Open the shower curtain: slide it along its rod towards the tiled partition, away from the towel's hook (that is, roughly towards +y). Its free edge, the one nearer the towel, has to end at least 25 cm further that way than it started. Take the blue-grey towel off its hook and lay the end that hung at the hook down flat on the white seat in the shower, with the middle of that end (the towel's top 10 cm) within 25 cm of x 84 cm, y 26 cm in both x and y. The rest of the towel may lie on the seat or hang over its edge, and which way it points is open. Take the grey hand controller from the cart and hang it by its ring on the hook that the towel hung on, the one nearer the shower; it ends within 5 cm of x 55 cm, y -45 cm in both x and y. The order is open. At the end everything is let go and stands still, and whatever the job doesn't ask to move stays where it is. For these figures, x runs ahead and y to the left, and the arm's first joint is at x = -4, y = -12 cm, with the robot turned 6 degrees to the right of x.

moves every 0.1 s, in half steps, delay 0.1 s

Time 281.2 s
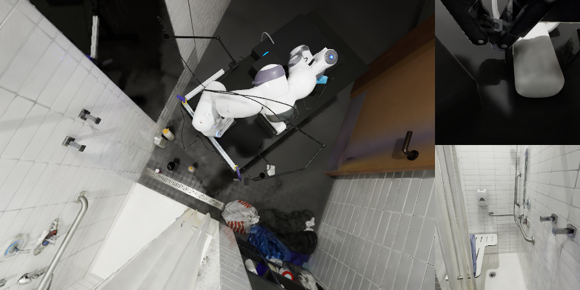C580 R635806425502594535400500504060e556692332

R491500492
R493498492
R495496491
R498496492
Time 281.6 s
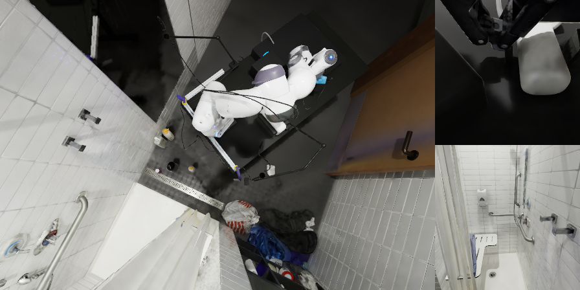C580 R634807425501594535400499503060e555692332

R498496492
R499496494
R499496494
R500498496
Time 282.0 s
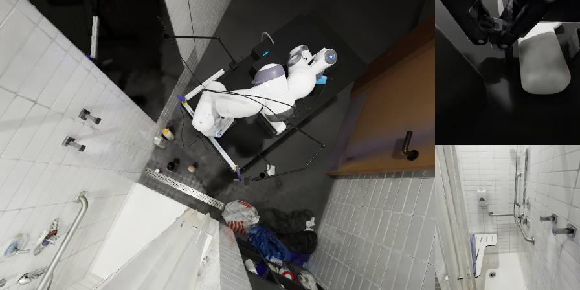C580 R634806424501594534400500503060e555691332

hold
hold
hold
R499500503501500502460
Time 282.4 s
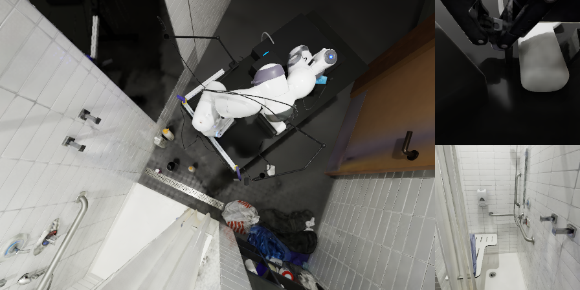C580 R634806423501594533400500503060e555691332

R499500503501500502460
R502500503501500502460
R502500503500500500460
R502500503500500500462
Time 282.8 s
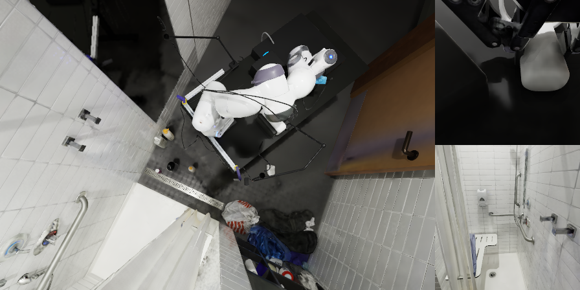C580 R633806423501594533400500502039e555691332

R502500503500500500462
R502500503500500500462
R502500503
R502500503
R502500503
R502500503
R502500503
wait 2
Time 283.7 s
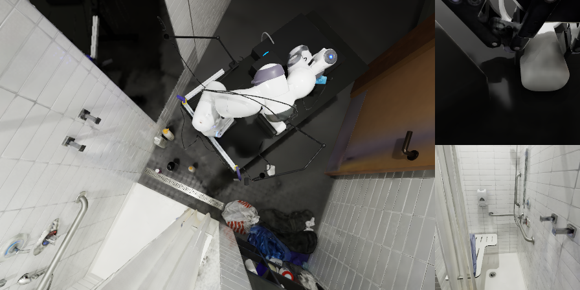C580 R633806423501594533400500502039e555691332

hold
hold
hold
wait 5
R500488500
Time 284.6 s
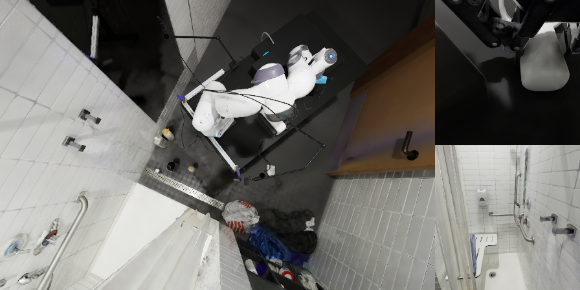C580 R634806424501594533400500502039e555691333

R500478500
R498464501
R497450502
R496444500
R494442497
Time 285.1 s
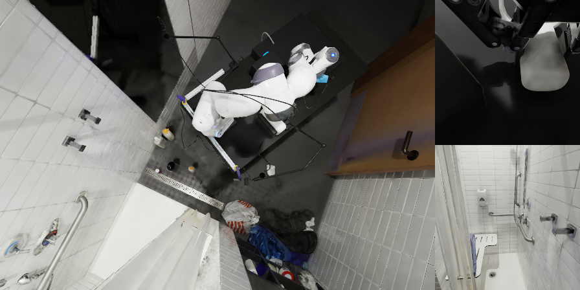C580 R634803424501594533400500503039e554690333

R493450492
R492458491
R492472491
R492482491
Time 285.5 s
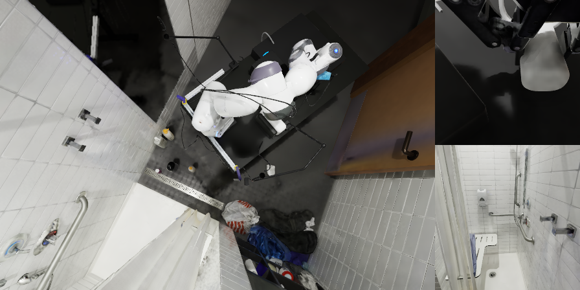C580 R635797425501594533400500503039e552687333

R492488493
R492490493
R492492493
R493496495
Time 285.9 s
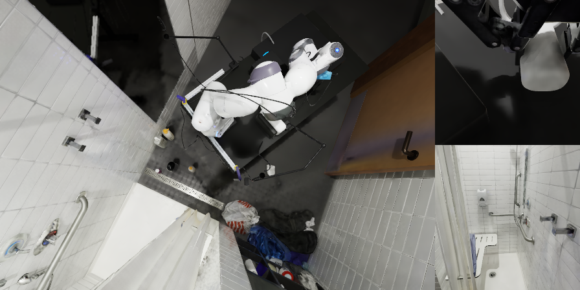C580 R635795424501594533400500503039e551687332

R493500495
R494500497
R497500499
hold
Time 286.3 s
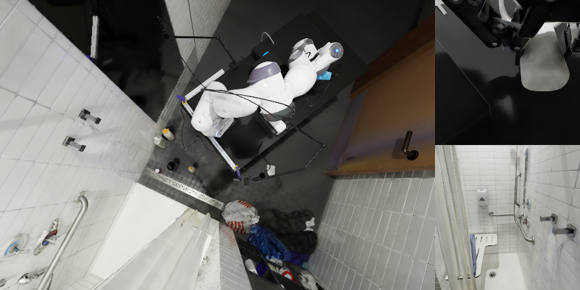C580 R634795424500594533400499502039e551686332

hold
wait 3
R503480501
R503458501
R519426468502516499490
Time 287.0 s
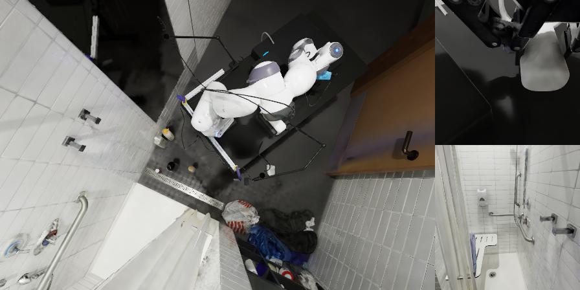C580 R633794424501594533400500502039e549685331

R534404434500530500490
R551396392498548501490
R559398367495560503490
R562404356496568505490
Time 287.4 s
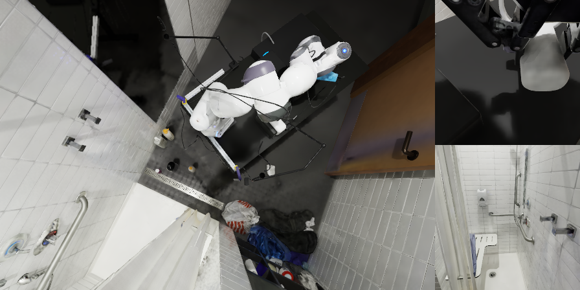C580 R640781415507593535402500517039e543680329

R560406357496570505490
R557408359496572505490
R554406358498572504490
R548404352498572504490
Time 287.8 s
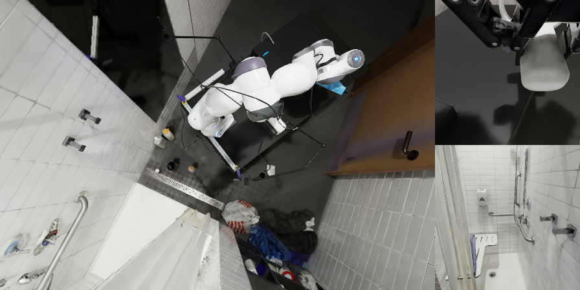C580 R649768395516594532411500546039e535673328

R542402344498572504490
R527400334499572505490
R516398327499572505490
R500398320499572505490
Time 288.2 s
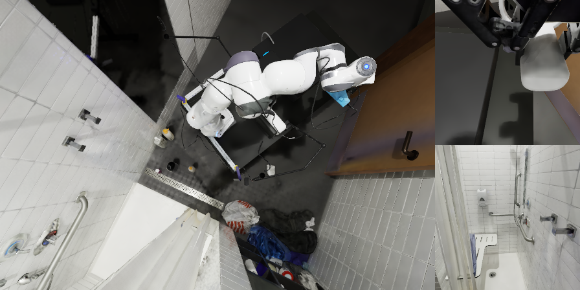C580 R657753369526594523436499577039e525668331

R488400315499572505490
R474402314499570505490
R464404313500568504490
R453408315501566506490
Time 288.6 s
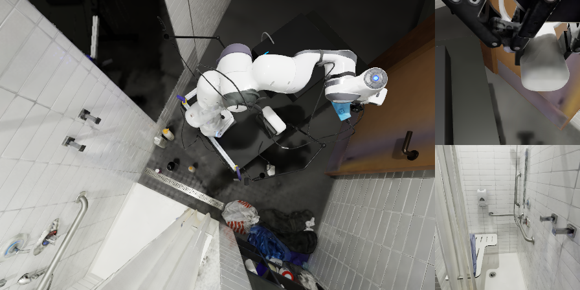C580 R656740340531594512466499594039e516664335

R447410316501564506490
R439414318503562505490
R435416320503562505490
R431418320503562505490
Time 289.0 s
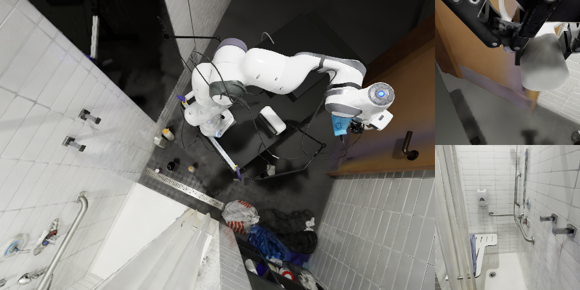C580 R647727311531595502496499600039e509662339

R428420320503562505490
R422422321505562504490
R415424321503564505490
R402428323503566505490
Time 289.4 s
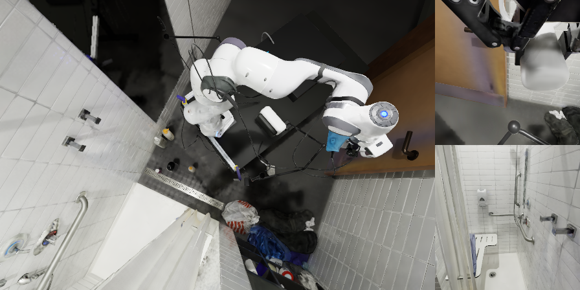C580 R636716285530595494526498596039e506661340

R392432325501568506490
R376438334501570506490
R364442341501572506490
R351450353500572507490
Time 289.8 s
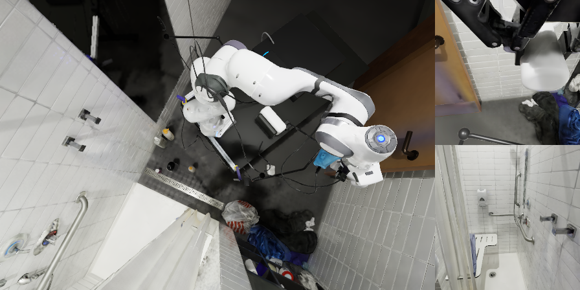C580 R621707263526596487552497585039e505661339

R340456363500574507490
R327464380501574509490
R316470394502574508490
R305478410501574506490
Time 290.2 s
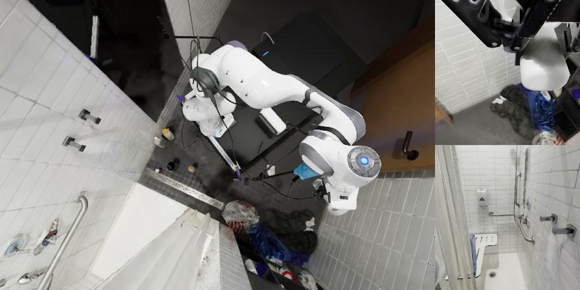C580 R595699241519596480581496559039e502661341

R296488422500574507490
R287500438500576507490
R284508449501576509490
R283518459501576509490
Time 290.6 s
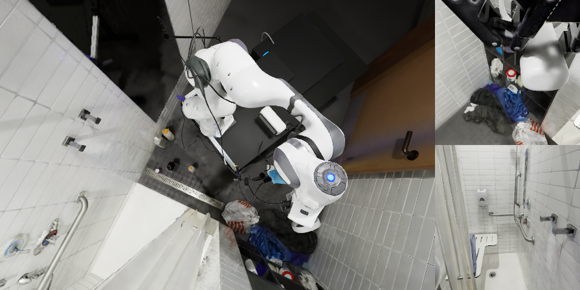C580 R566696229511597476596496527039e500661346

R283524464501576509490
R284534470499576510490
R285540476499576510490
R291548482499576510490
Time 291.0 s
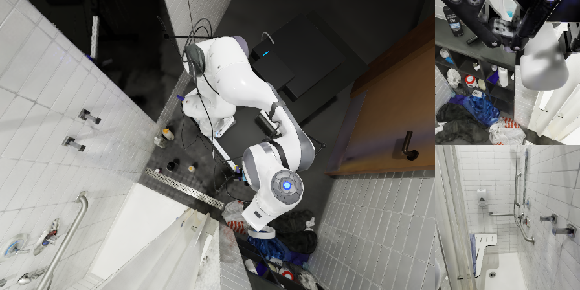C580 R535699224501597475600497491039e500662353

R295554485496574509490
R299564491494574510490
R302570497494574510490
R305580506495574512490
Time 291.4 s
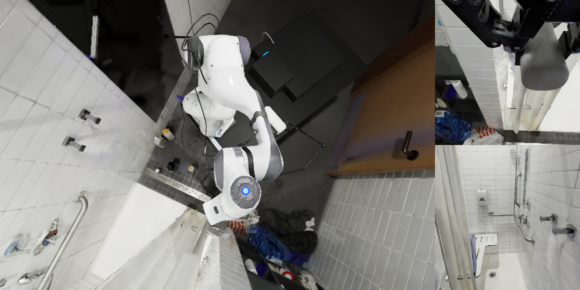C580 R508705223492597477592498460039e501662357

R307586514495574512490
R308592523495574512490
R309594529495572512490
R308592539495572512490
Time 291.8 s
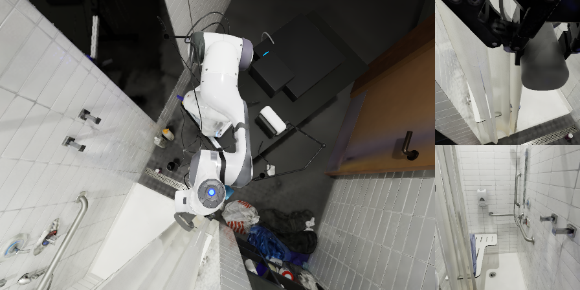C580 R480717226482596481572499430039e503663358

R309588545495570512490
R311584553497566511490
R316580558497564511490
R320576560499562510490
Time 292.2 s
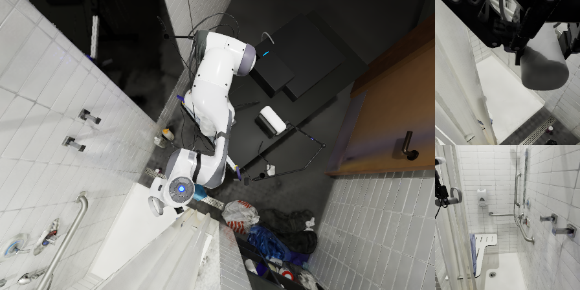C580 R449733235473596488539499408039e506663356

R321574562501560509490
R323572565502556508490
R323572570502554508490
R323570574504552507490
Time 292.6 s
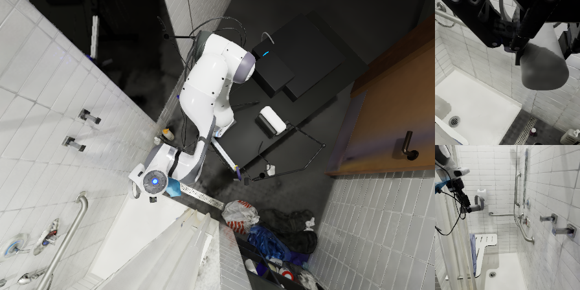C580 R424743247469595496510499400039e505662352

R325568578503552505490
R324568579505552504490
R324568579505550504490
R326564570505546504490
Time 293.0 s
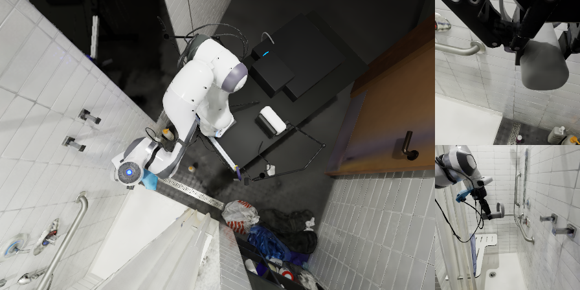C580 R400752262469595504483498401039e499661345

R329562564505542504490
R341560553506532503490
R350558545506526503490
R362556533506516503490
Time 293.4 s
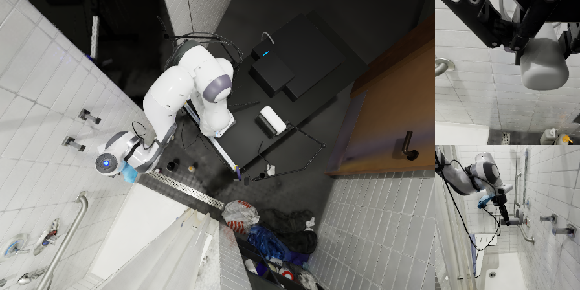C580 R379760275470595510464498407039e488660337

R371554528507510505490
R391546519507504505490
R409538514509500504490
R434526506508498502490
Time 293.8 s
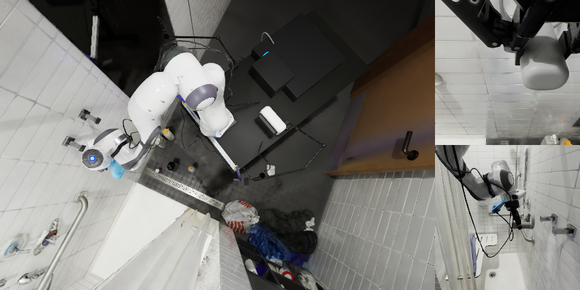C580 R365767281471595511457498410039e478661332

R451518498508496502490
R463512496506496503490
R469510495506496503490
R472510495506496503490
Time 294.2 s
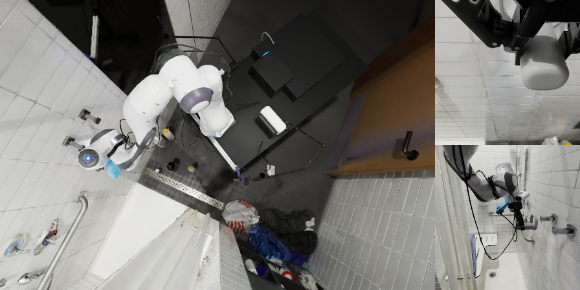C580 R361768281471595512457498410039e474662331

R473510497506496503490
R476510498506496503490
R480510498
R487506498
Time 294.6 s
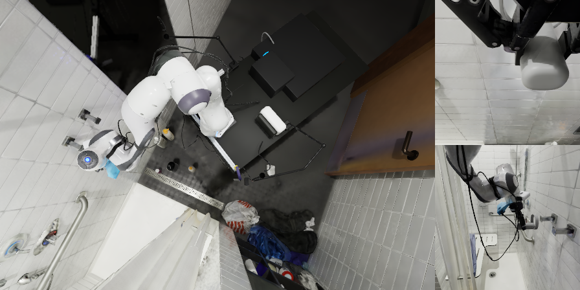C580 R359769281470594513459500409039e473663330

R495502499
hold
R504496500
R505496501
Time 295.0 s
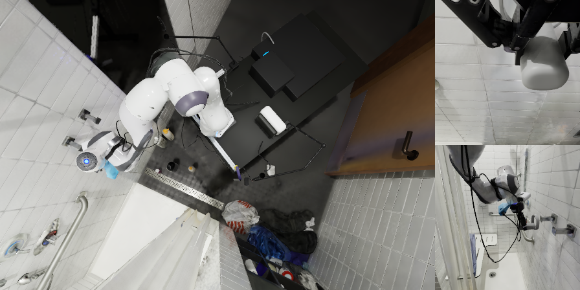C580 R357770281469594514459500409039e471663329

R505496501
R505496501
R505496501
R505496501
R505496501
R507498500
R505500501
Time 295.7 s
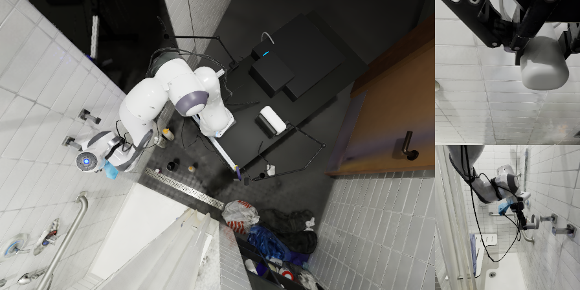C580 R357770281469594514459500409039e471663329

R506502503
R506502503
R506502503
R505502501
hold
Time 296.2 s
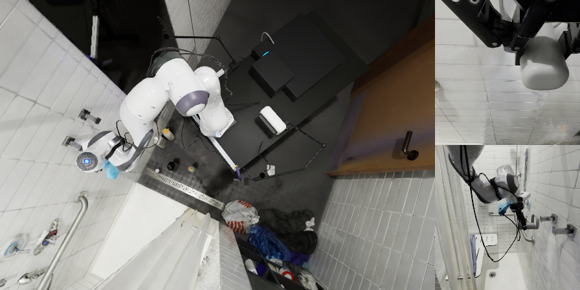C580 R357770281469594514459500409039e471663329

hold
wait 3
R485498506
R473496513
R459496517
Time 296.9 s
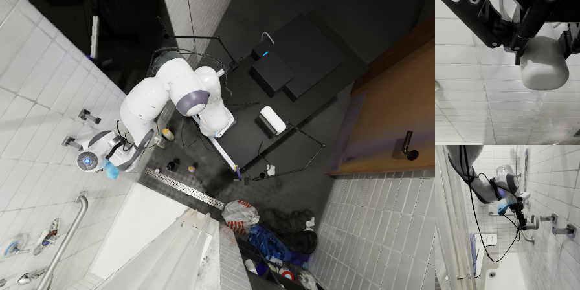C580 R358770281469594514458500409039e471663329

R448496518
R440498516
R435502515
R431510512503496501490
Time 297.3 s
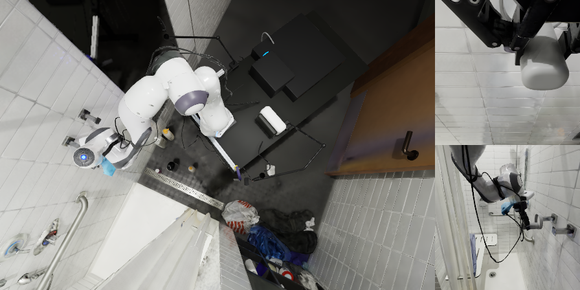C580 R354768285469594515457500410039e470663329

R430514510502496503490
R432524507508496514490
R437530506511494524490
R441534506515496530490
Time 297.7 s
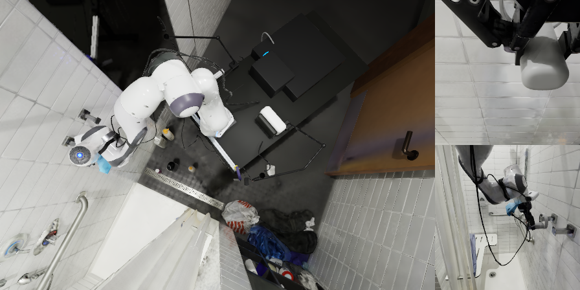C580 R347769289464592517458500409039e467664328

R449538504516498535490
R457536502514498536490
R462532501514498536490
R463526503514498536490
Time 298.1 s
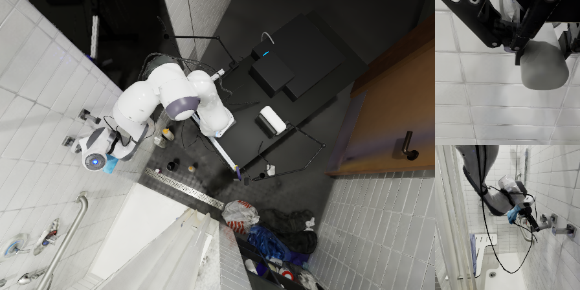C580 R340772291447581525458501409039e464666326

R463524503513500534490
R468522500510500529490
R472520500509500523490
R478516499507500512490
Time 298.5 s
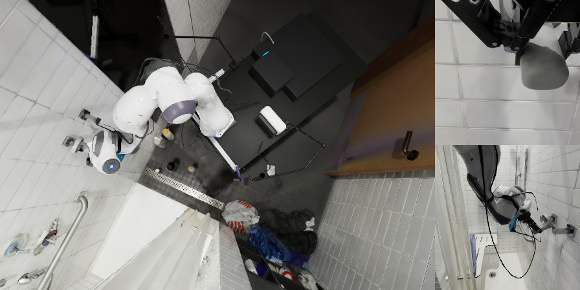C580 R336774292433568530459500409039e462667324

R483512498506500506490
R485508497
R487506498
R487506498
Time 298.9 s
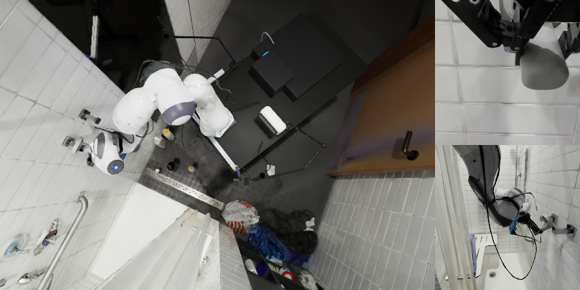C580 R335775292431565531459500409039e461667323

R486506496
R486508496
R488506495
R491504496
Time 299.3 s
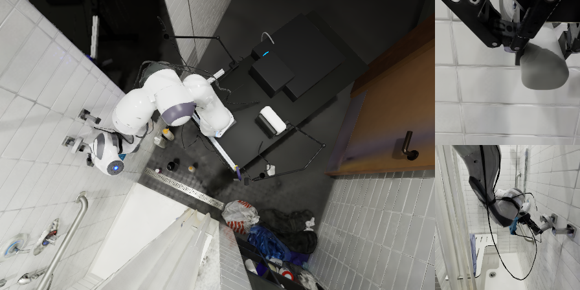C580 R334775292431565531459500409039e460668322

R495502499
hold
hold
hold
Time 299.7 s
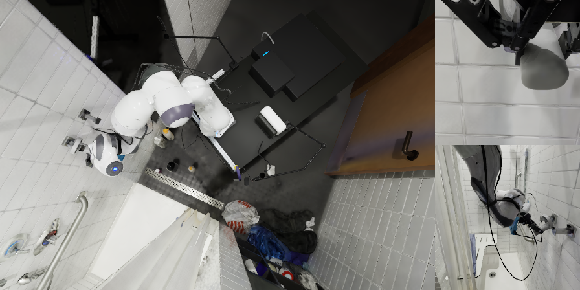C580 R333776292431565532459501409039e459669321

hold
R503500501497500499528
R503500501497500499528
R503500501497500499528
R503500501499500498519
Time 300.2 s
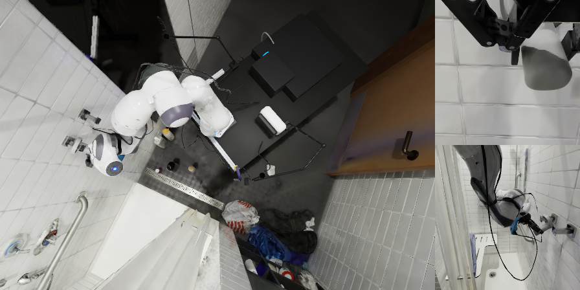C580 R333776292431564532459501409048e459669321

R504500500499500498509
hold
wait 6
R519488493
R536474486
